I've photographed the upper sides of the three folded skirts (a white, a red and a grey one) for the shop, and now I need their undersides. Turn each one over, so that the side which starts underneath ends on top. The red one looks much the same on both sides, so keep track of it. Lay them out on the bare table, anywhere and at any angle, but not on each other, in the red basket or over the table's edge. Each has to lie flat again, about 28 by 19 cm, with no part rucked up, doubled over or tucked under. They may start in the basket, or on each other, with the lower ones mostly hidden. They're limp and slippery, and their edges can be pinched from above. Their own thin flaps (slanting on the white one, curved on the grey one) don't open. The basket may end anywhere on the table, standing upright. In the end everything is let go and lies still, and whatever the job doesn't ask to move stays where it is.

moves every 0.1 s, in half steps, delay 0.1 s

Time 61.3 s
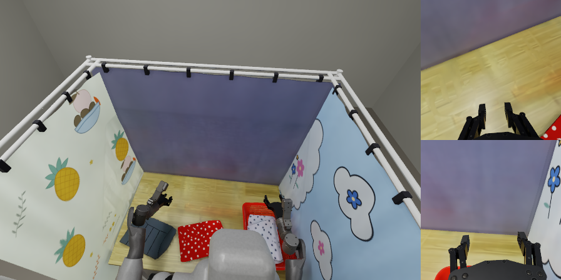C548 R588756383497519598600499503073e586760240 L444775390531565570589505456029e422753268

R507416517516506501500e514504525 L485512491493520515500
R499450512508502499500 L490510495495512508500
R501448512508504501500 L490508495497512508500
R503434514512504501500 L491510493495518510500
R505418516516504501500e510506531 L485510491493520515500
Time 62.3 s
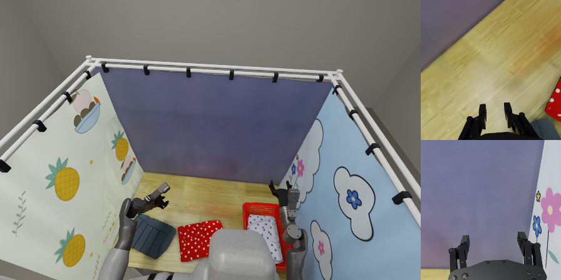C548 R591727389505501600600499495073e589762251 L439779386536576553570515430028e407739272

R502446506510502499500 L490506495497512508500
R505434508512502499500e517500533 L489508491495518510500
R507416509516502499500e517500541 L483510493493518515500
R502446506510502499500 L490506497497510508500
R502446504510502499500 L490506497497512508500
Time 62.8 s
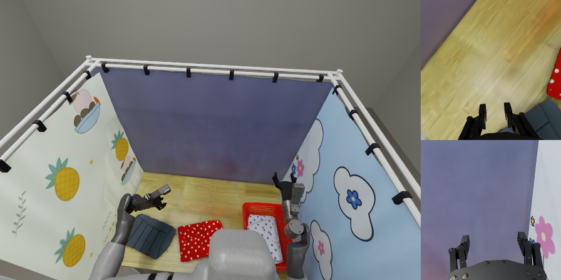C548 R593713391507492599600500492073e590763258 L437781384536582545559518421028e402731276

R502434504512500499500 L487508493495518512500e479460516
R504416504516500499500 L483508493493520515500e477454520
R504446502510500499500 L488506495497512508500
R504446500510500499500 L490506495497512508500
R506432500512500499500 L487508493495516510500
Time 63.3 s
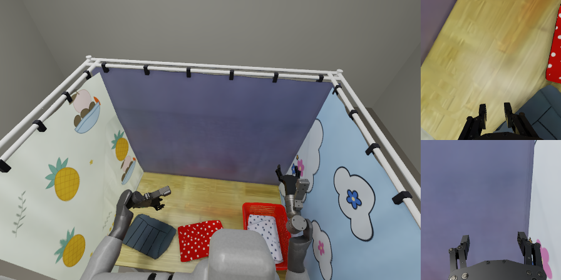C548 R594700392508484598600500492073e591762266 L435782383534586537545519413028e399724279

R506416500516500499500 L483508493493520513500
R502446500512500499500e516492527 L490504497497512508500e489468515
R502448500510500499500e516492527 L490504499497510508500e489468513
R504434502512500499500 L483508493495518512500
R506422502514500499500 L485508493495520512500
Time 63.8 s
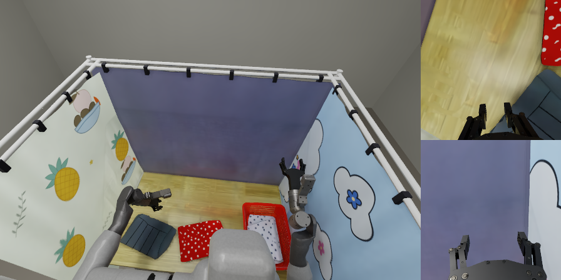C548 R595685392508474596600501492073e593761273 L432784381531591529531519407028e397719283

R506450502510500499500 L490504497497510508500
R502478500 L490506495495516510500e497482516
R500496502 L483510489491526517500e500480524
L475510490492530521500
L479510492491530519500
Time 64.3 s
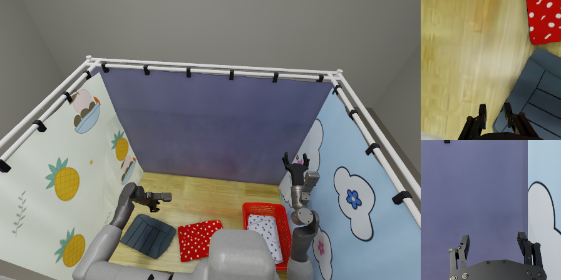C548 R596677392508469595600501491073e594760279 L428787379524595518510516402028e398716288

R500496500 L483512491491530519500
L483512491491530519500e502482524
L492506495495518510500e497474516
L486502495497514510500
L484506495495518512500
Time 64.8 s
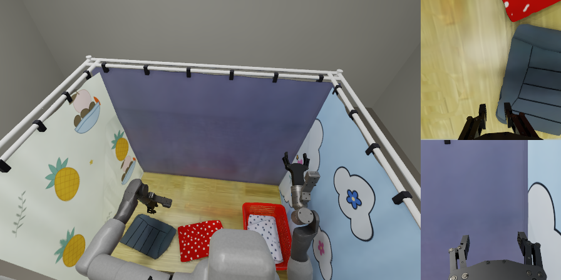C548 R596677392508469595600501492073e594760279 L425789376513599507484509402028e399714293

L485508493495518512500
L490502497497510508500
L490502497496510506500
L488504495497514508500
L485506493495514510500
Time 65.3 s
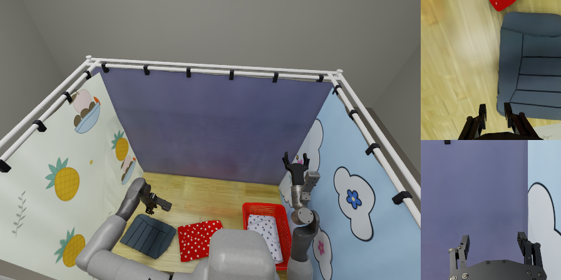C548 R596677392508469595600501492073e594760279 L422791375505600502471504404028e399711296

L487504493495514510500
L492500497498508506500
L496500500
hold
hold
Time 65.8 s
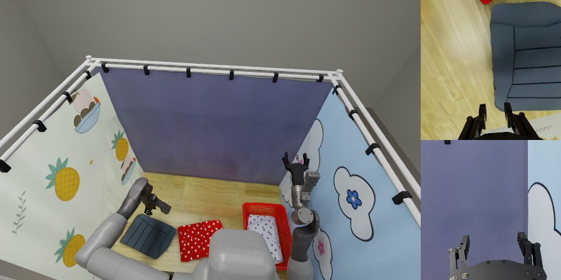C548 R596677392508469595600501492073e594760279 L421792374500600500464500407028e399709298

hold
L500530496
L502560494
L503564486
L503562488
L501562490
L503558488
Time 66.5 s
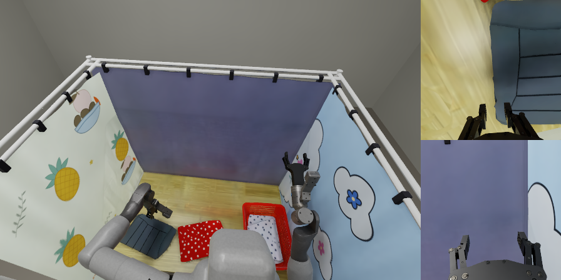C548 R596677392508469595600501492073e594760279 L421804374500600501463501407028e400712299

L501538490e505498512
L500530494e505496512
L496526498
L500526498
L502524496
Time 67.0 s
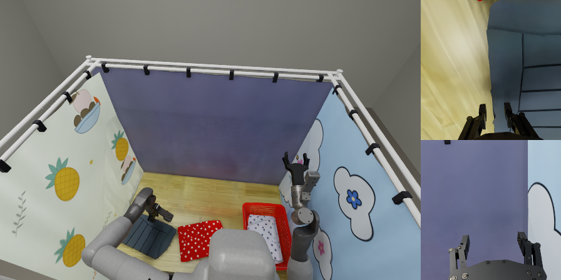C548 R596677392508469595600501492073e594760279 L421814372500600501464501407028e401713301

L500518496
L500516496
L500516496
L500516498
L500516498
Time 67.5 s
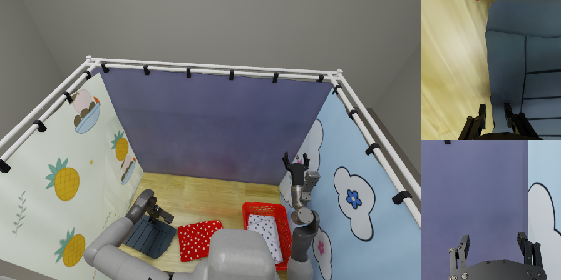C548 R596677392508469595600501492073e594760279 L422818372500600500464500407028e402715302

L500514498e503496510
L500510496e503494508
L500504496
hold
hold
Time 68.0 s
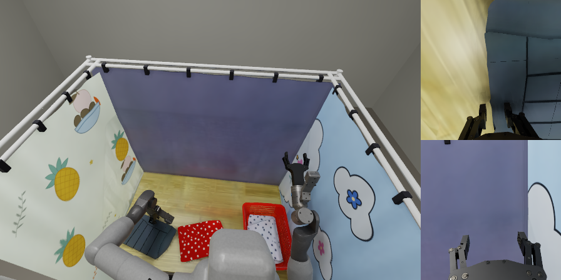C548 R596677392508469595600501492073e594760279 L421819372500600501464500407027e403714303

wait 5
L500502498498500500473
L500500500498500500473
L502498502500500500484
L500498502500500500491
L500498502500500500491
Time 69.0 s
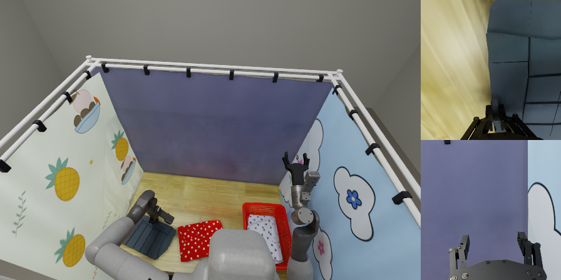C548 R596677392508469595600501492073e594760279 L422820372500600500464500407010e403714303

L498498502500500500491
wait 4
L492470527508496497491
L484440551514492495491
L477438564516488495491
L477450564516488497491
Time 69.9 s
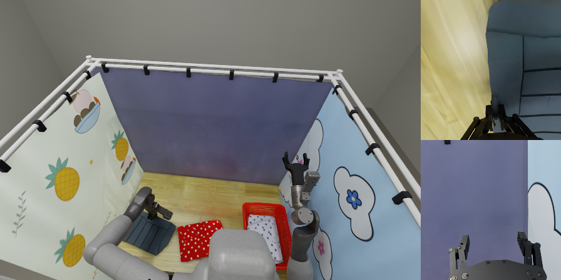C548 R596677392508469595600501492073e594760279 L420813378502600505467505406010e402713303

L475460564516488497491
L477462566516488495491
L490454557516488495491
L500444550516488497491
L506440548516490497491
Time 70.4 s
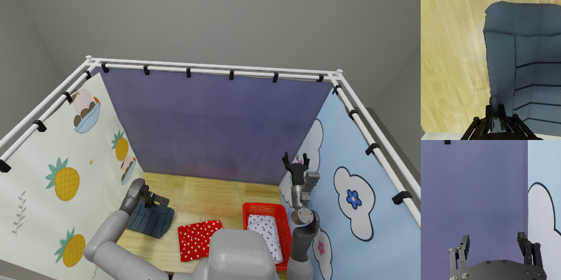C548 R596677392508469595600501492073e594760279 L415802393504598518478518404010e402711304

L506440546516490497491
L506434552516488497491
L505430558516488497491
L506420556516490499491
L506414550516490499491
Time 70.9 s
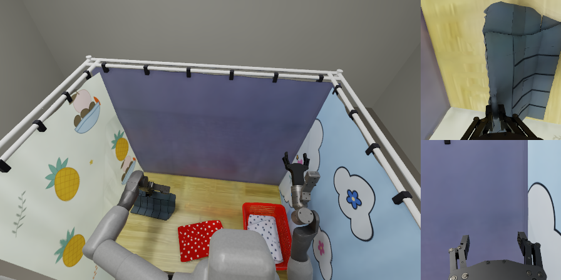C548 R596677392508469595600501492073e594760279 L416786405503595531489531406010e402708304

L503424508514494499491
L499440468508498499491
L491474441
L495502432
L494516430502500500491
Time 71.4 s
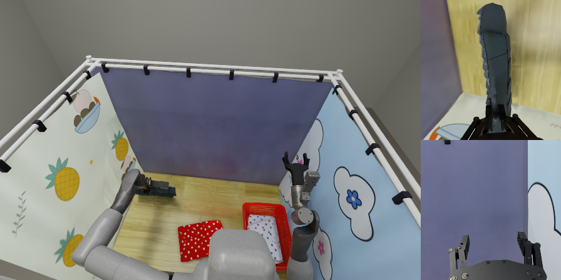C548 R596677392508469595600501492073e594760279 L416772401503592538493539408010e398703297

L495524432
L494530430
L494532430500502502491
L495532432502502502491
L494536428
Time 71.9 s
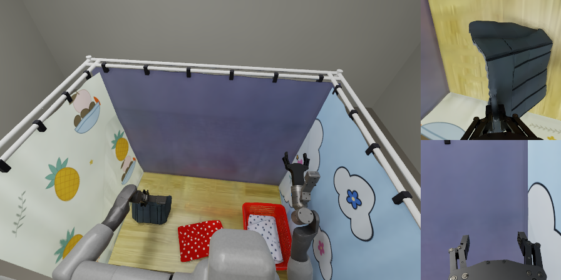C548 R596677392508469595600501492073e594760279 L414778385503591541492541409010e393697282

L495534432
L494540426498500500491
L496542424
L495534434
L497532438500500500491
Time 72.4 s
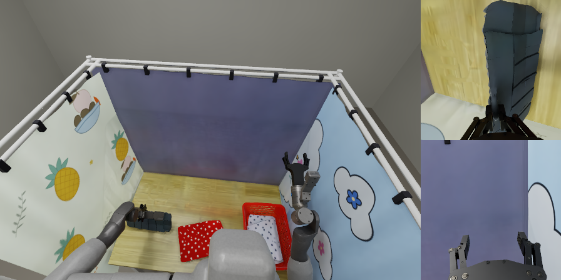C548 R596677392508469595600501492073e594760279 L413786369503591542492542410010e392689271

L497534432
L495532432500500500491
L497534434
L497538432
L495538434500500500491
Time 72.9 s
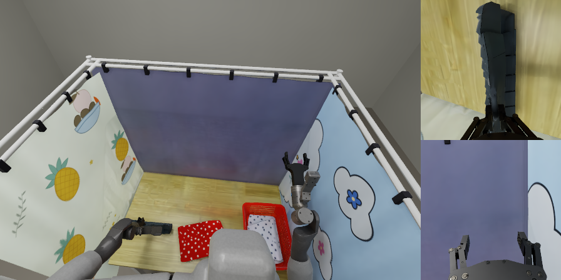C548 R596677392508469595600501492073e594760279 L412794354503590544493544410010e393683265

L495540436e504476500
L497544434e504480506
L497542436500500500491
L495544438
L495546438
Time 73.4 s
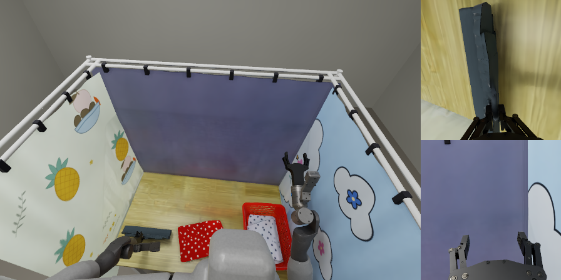C548 R596677392508469595600501492073e594760279 L411803340503589546493546412010e394679264

L496542444
L497528460
L497524468500500500491
L498522470
L497522468
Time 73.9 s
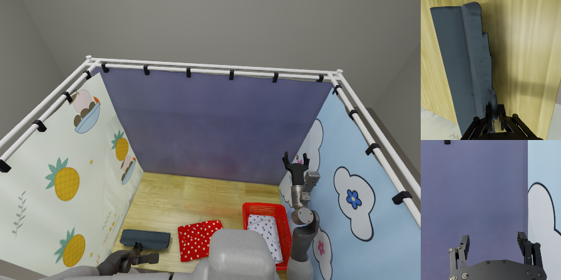C548 R596677392508469595600501492073e594760279 L410811330503588546493547412010e393680266

L498516474
L498512480
L499510484
L499510486
L499510486
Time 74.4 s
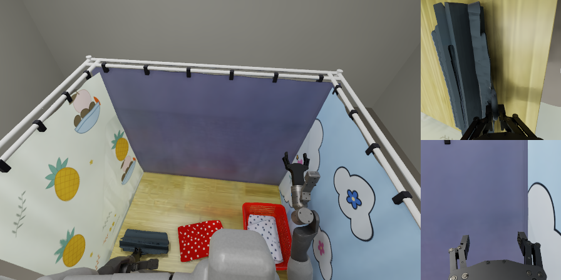C548 R596677392508469595600501492073e594760279 L410814325503589546493546412010e393681267

L499510486
L499510486
L499506490
L500504494
hold
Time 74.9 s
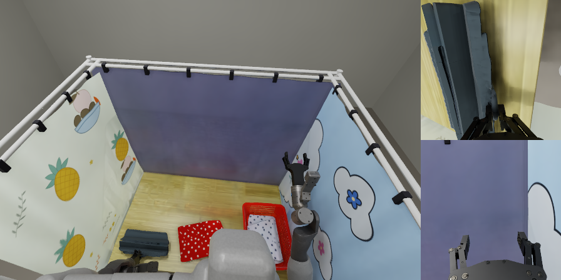C548 R596677392508469595600501492073e594760279 L409816323503589546493546412010e393682267

hold
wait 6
L499500482
L497502468
L497504462
L498502476
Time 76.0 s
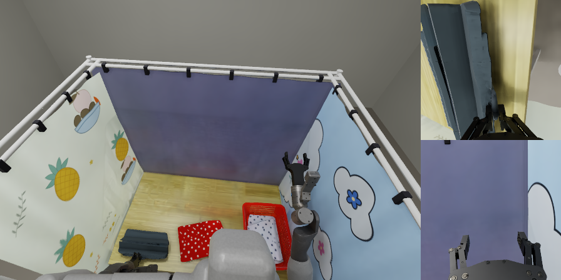C548 R596677392508469595600501492073e594760279 L409816319503588547493547412010e393681267

L498502478
L498502478
L498502478
L498502480
L498502480
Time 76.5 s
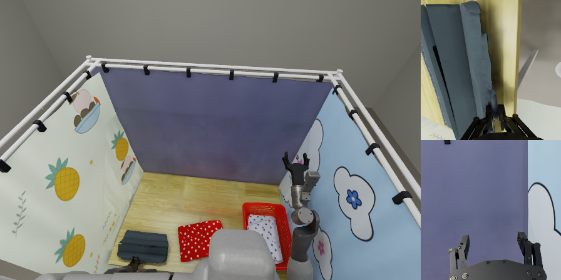C548 R596677392508469595600501492073e594760279 L408817315503588547493547412010e393681267

L500504480
L500504480
L499502484
L499502488
L499502492
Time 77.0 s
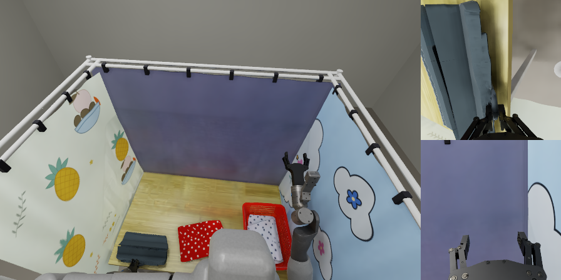C548 R596677392508469595600501492073e594760279 L408817313503588547493547412010e393680267

L499502492
L499502492
L501502492
L500502494
L500502496
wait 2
L500500494
L499500490
L499500488
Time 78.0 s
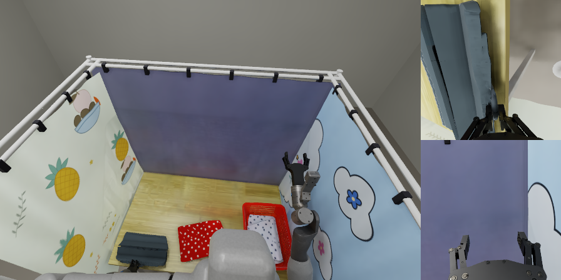C548 R596677392508469595600501492073e594760279 L408817312503589546493546412010e393680267

L499500490
L499500490
L499500492
L499502492
L499500490
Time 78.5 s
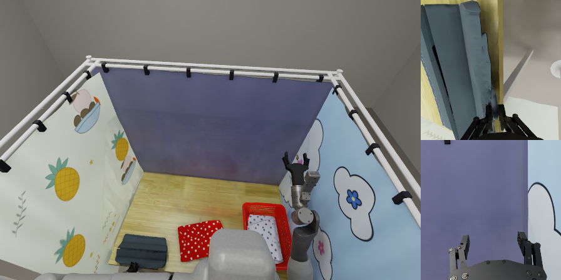C548 R596677392508469595600501492073e594760279 L408817309503589546493546412010e393680267

L501500490
L499500490
L499500490
L499500490
L500500494
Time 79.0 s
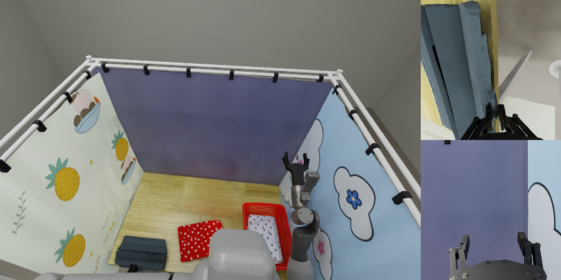C548 R596677392508469595600501492073e594760279 L408817307503589546493546412010e393679267

hold
hold
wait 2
L503500508
L503500516
L504500526
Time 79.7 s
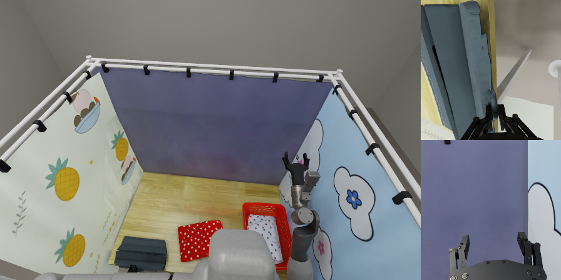C548 R596677392508469595600501492073e594760279 L408817306503589546493546411010e393679267

L505500536
L505500544
L508500550
L508500552
L508500550
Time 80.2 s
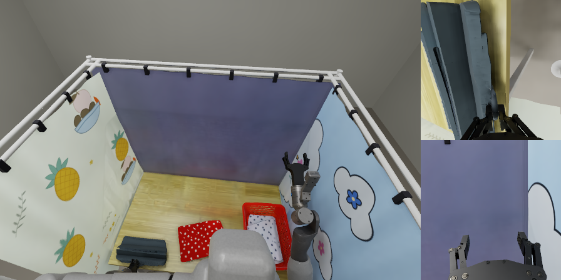C548 R596677392508469595600501492073e594760279 L408817313503589545493545411009e393680267

L507498544
L506498528
L504498524
L504500526
L504500528
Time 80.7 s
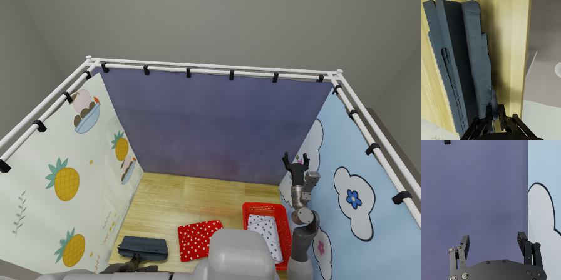C548 R596677392508469595600501492073e594760279 L409817319503589545493545411009e393682268

L504498526
L504498524
L504498524
L504498524
L504498520
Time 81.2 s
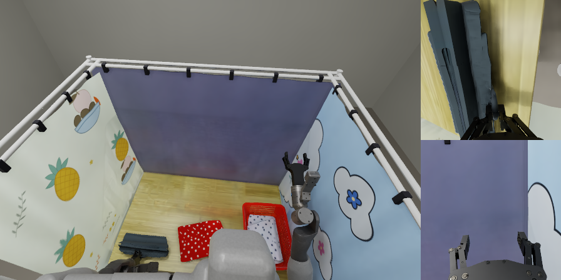C548 R596677392508469595600501492073e594760279 L409817323503589545493545411009e393683268

L503498514
L503498512
L503498512
L503498512
L503498512
L503498510
L503498510
L503498510
L503498512
L503498512
L503498510
L503498510
L500470506500500500491
L498442500494500498491
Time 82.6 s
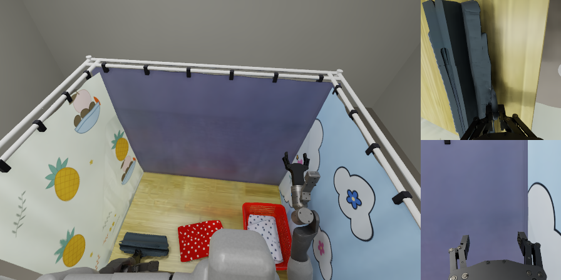C548 R596677392508469595600501492073e594760279 L410817323503590544493544411009e393682267

L497418510490502501491
L500408526490502503491
L503406542490500501491
L504408550488500501491
L505416568490502503491
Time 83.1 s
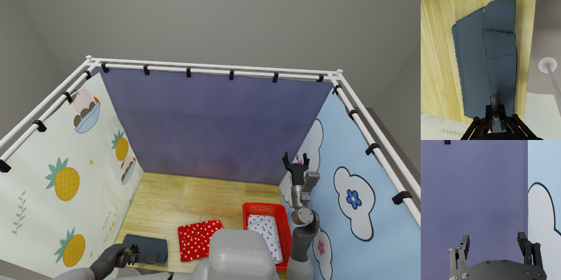C548 R596677392508469595600501492073e594760279 L409798322503596529493529404010e397670258

L506424580490502503491e497506508
L507442588494502502491e486526525
L503458590496502502491
L506472574498502500491
L506478580502500500491
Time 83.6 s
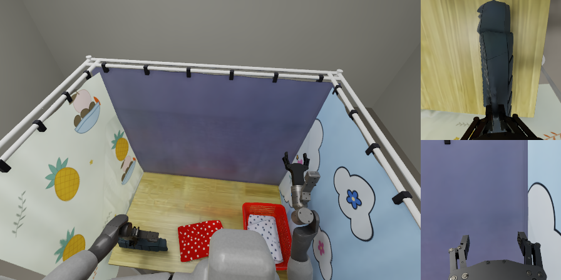C548 R596677392508469595600501492073e594760279 L411785337501599516492516402010e395674262

L505484584500500500491
L505486584500500500491
L505486584
L507488588506500500491
L508488580508500499491
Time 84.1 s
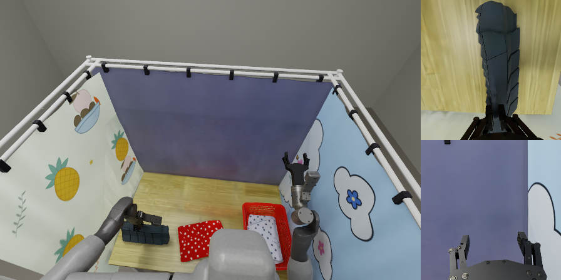C548 R596677392508469595600501492073e594760279 L412784354501599511492511401010e392688273

L508488580508500499491
L505488586508500499491
L508488576510498497491
L508488570510498499491
L503490564510500499491
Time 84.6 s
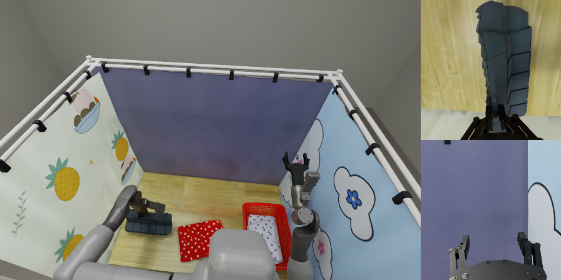C548 R596677392508469595600501492073e594760279 L413784370501599514492514401010e393700284

L507490560510500497491
L502488550510498499491
L503488534508500499491
L500488530508500499491
L501488532508500499491
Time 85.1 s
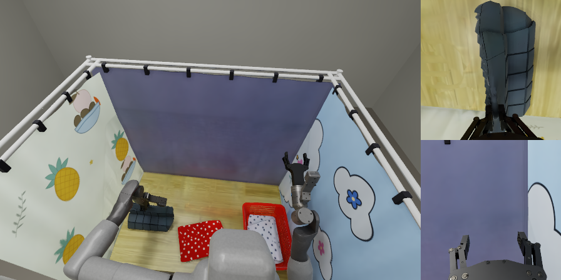C548 R596677392508469595600501492073e594760279 L414784379502598518492518402010e395705289

L503488532508500499491
L502488530508498499491
L502488528506498500491
L500488528506500500491
L500488526508500499491
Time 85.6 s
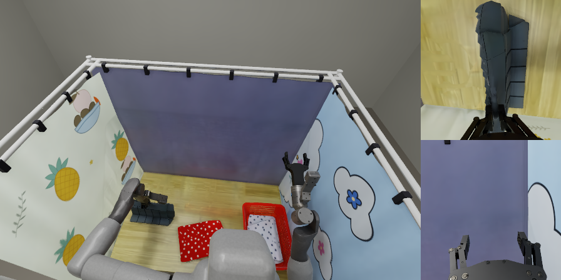C548 R596677392508469595600501492073e594760279 L415783383502598520492520402010e396707291

L500488524508500499491e500490506
L500488520506500500491e500490506
L497488514
L499488512
L499490512
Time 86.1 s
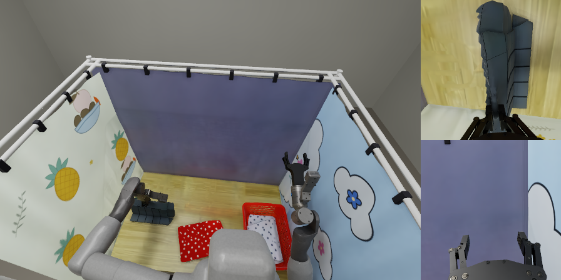C548 R596677392508469595600501492073e594760279 L415783385502598521491521403010e396707293

L499488512
L499488512
L499492510
L498496506
L500496504
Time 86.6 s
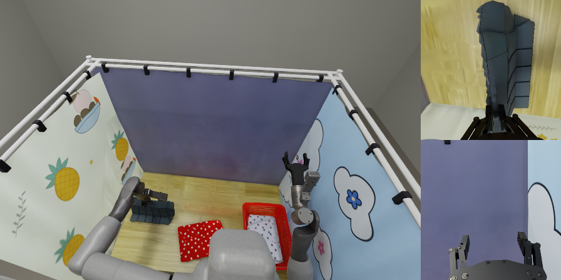C548 R596677392508469595600501492073e594760279 L415782386502597522492523403010e396706293

L500498502
hold
hold
hold
L502486526506500500491
L504474552512500499491
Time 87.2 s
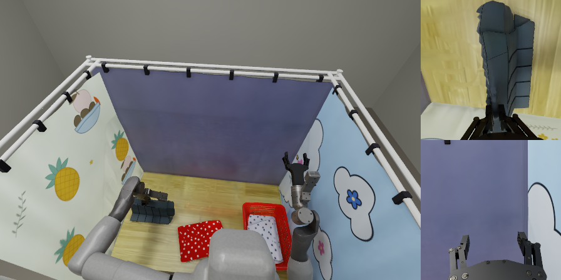C548 R596677392508469595600501492073e594760279 L415782387502597523492523403010e397707293

L508470570514500499491
L508476572512500499491
L509480559510500497491
L509480558508500497491
L505480566508500499491
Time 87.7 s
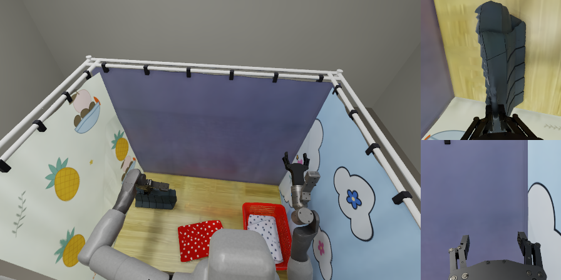C548 R596677392508469595600501492073e594760279 L416776402503594533492533406010e400710301

L508484556506500500491
L506484546504498500491e517490533
L504484546504500500491e517486535
L501488516
L500496480
